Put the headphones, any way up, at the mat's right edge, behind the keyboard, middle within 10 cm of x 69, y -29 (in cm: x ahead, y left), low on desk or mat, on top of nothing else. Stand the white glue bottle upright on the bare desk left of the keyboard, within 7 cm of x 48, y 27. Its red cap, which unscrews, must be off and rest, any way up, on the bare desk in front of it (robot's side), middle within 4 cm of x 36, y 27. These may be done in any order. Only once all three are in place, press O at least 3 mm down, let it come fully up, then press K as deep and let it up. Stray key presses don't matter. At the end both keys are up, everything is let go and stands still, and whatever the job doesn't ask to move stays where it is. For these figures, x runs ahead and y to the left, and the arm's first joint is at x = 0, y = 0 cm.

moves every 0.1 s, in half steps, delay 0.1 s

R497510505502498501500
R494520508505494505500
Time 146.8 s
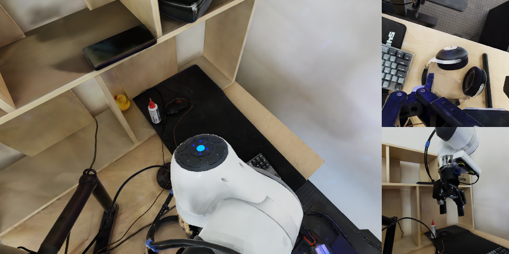C563 R508643241506593465439476425088e603546205

R486548520511486512493
R481572530518478516493
R478594536524470521489
R477606541528466522495
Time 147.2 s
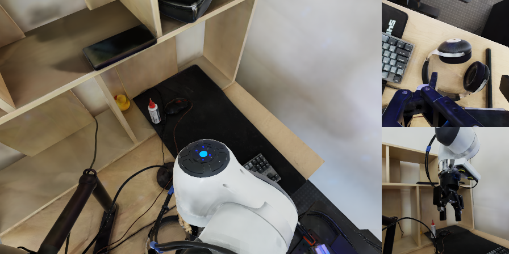C563 R505651244501596471447476419080e602547206

R475612541529464524490
R476612543529464524494
R474610544529462526488
R474608544531462525493
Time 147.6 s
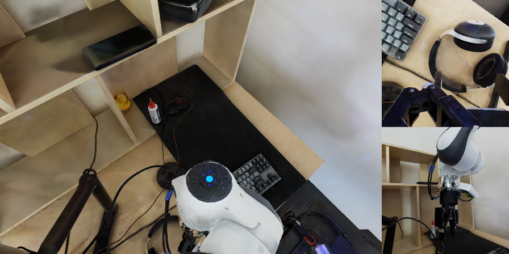C563 R501668250492598484464482409069e598548208

R474608544531462525488
R473606542531462523495
R474596537526466522492
R473586533523470519500
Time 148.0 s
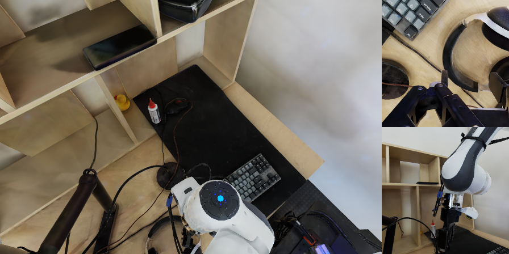C563 R497684257482598496482493402058e591550213

R477564524516478516495
R482544519511484512500
R486522512506490509500
R490506509503494505500
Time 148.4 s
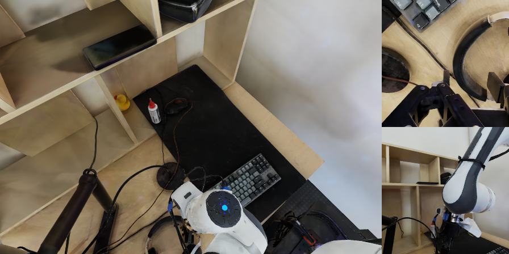C563 R495693260477597501492499400053e584553217

R493496506503498505500
R493494506
R495494505
R497496503
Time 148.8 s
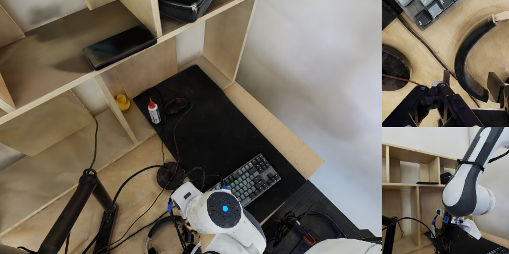C563 R495693260475597502493500400053e584553218

R499496502
hold
hold
hold
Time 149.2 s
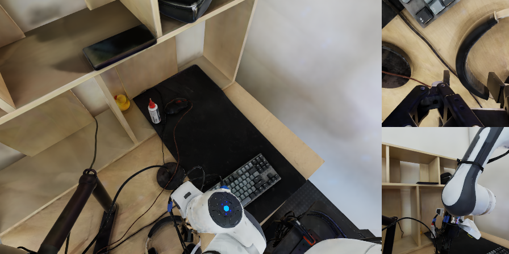C563 R494693261474597502493500400053e584553218

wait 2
R498510499
R494520500
R485548498
R477576498
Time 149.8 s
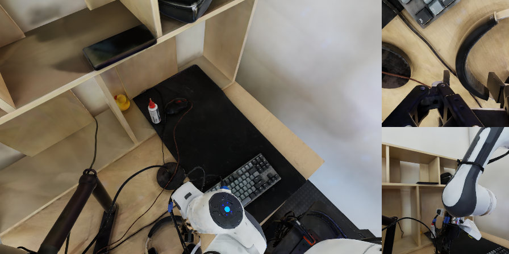C563 R494694260474596503493501400053e582554219

R470594497
R465602499
R462594503
R461582508
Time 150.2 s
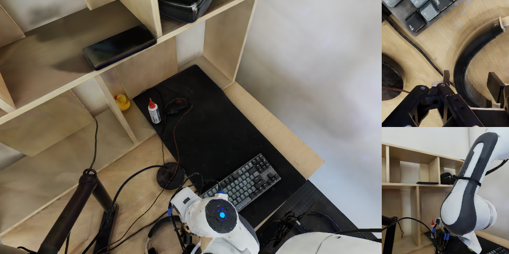C563 R493706259474597503493501400053e575559223

R463566509
R467556508
R471540507
R475530506
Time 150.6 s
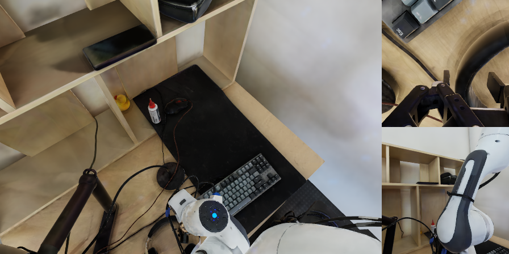C563 R490714259475597503493501400053e569564228

R479520505498498500460
R483514504498498500460
R484510504498500500460
R487510505500500500460
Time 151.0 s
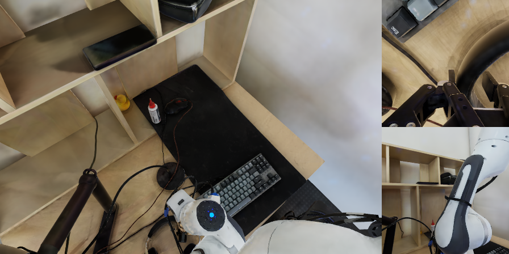C563 R489716259474597502493500400032e567566229

R488510503500500500468
R488510501498498499476
R490504500500500498479
R494496500500500498479
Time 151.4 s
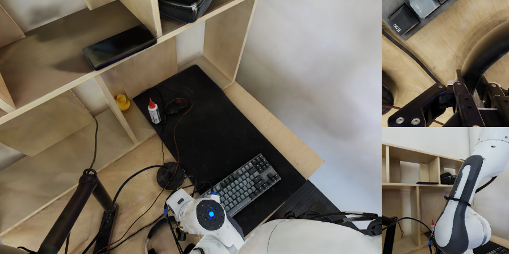C563 R488716260474596502493500400021e567566229

R502476500500498498479
R511454501
R522422507
R534394512
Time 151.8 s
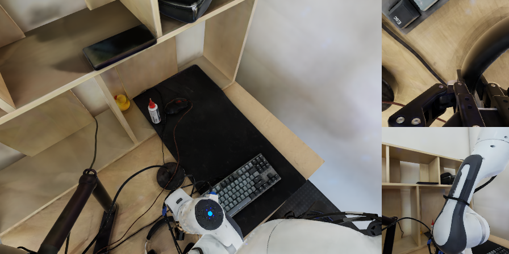C563 R487713260473596502493500400019e569564228

R550368518499500496481
R568354524499500496482
R571356521499502496483
R570364516500500498483
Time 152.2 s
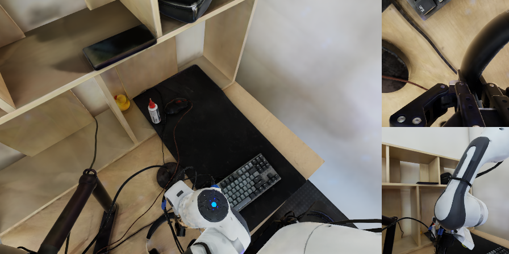C563 R490697264473596501493500400017e578557223

R561394505
R551422500
R542452496
R533470494
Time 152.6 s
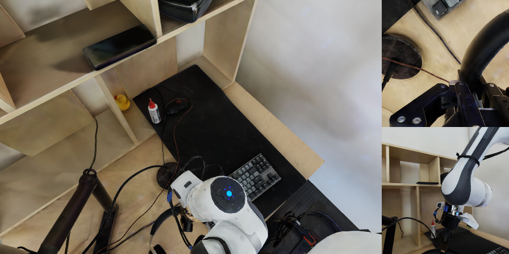C563 R494685266473596502494500400017e587552217

R528480495
R524482496
R522482497
R520480499
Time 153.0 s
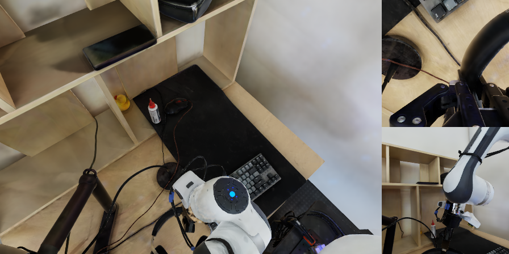C563 R495685265473596501494500400017e589551216

R518482500
R514484499
R508490498
R503498497
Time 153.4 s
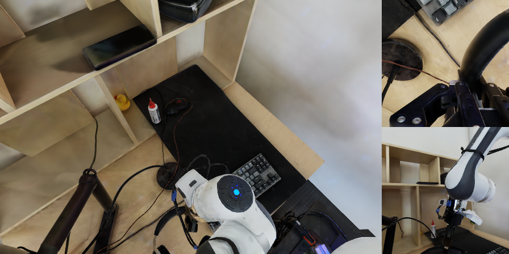C563 R498683265474596501494499400017e591550214

hold
R498506499
R496504501
R494504501
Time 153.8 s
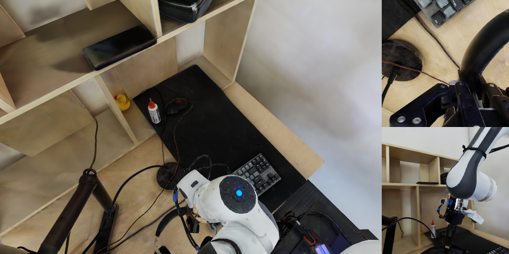C563 R498683265474597501494499400017e592550214

R494504501
R494504501
R494504501
R494504501
R495504503
R495502503
R495502505
R495500505
R495498505
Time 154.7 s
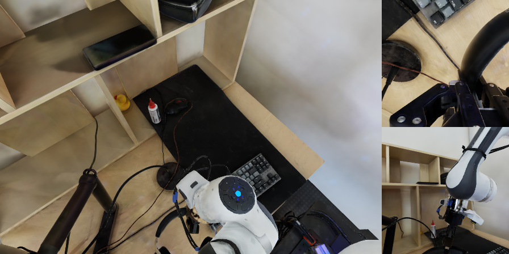C563 R498683265474597501494499400017e591550214

R497498503
hold
hold
hold
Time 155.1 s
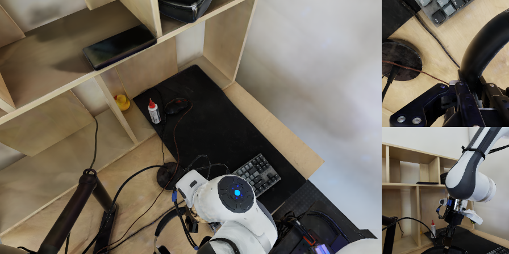C563 R498683265474597501494499400017e591550214

hold
R509498512502504500490
R518496524
R541492556500512500490
R562486581500516500490
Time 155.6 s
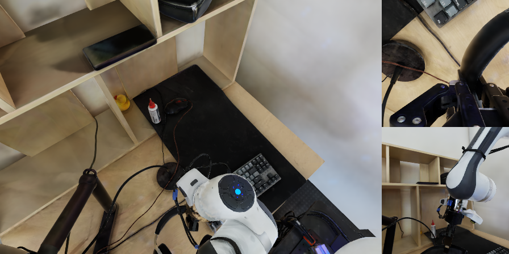C563 R499683268474597502491500400017e592550215

R582480605500520500490
R593474617500522500490
R598470618498520500490
R597468614498520500490
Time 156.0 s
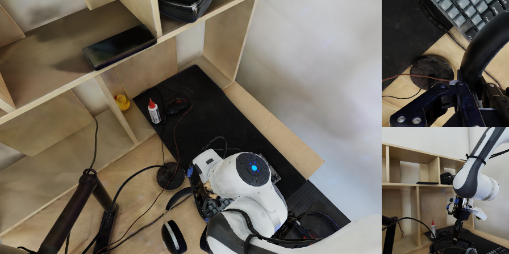C563 R511682286475596507478502402017e594550217

R594472611496518499490
R589476610496518499490
R585486611496516499490
R582494615496514499490
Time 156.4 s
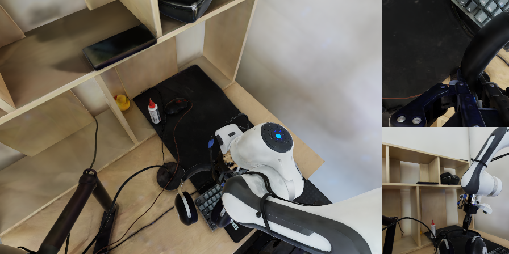C563 R525678305476596511466502406017e596550221

R579508618496514499490
R576516623494514500490
R573520626494514501490
R571522627494514501490
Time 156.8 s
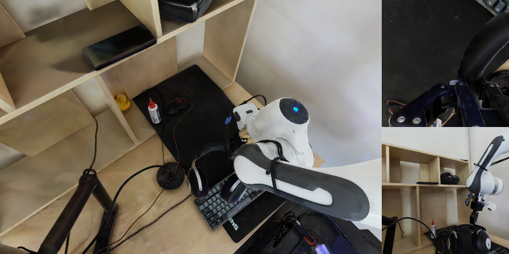C563 R538679323478597514457503410017e596552227

R567522628493514504490
R565522628493514504490
R563520629493514506490
R562520631493514506490
